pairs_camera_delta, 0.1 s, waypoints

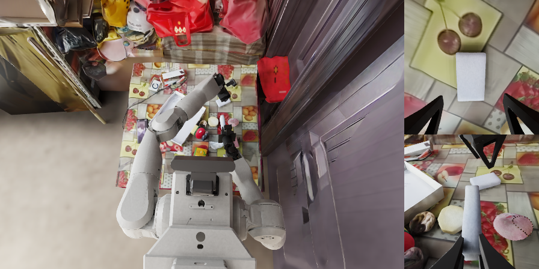R 133 -40 1400, -14 -72 68, 99 -11 8, 15. L 134 -247 1486, 24 26 94, 46 82 -34, 71. Camera 1416, 0 -32 -95

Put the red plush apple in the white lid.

R: position x=+0 y=-1 z=-6 rotation rx=+0.0 ry=+0.4 rz=-0.2 grip=-5 | L: position x=+0 y=+0 z=+0 rotation rx=+0.1 ry=+0.2 rz=-0.3 grip=+1
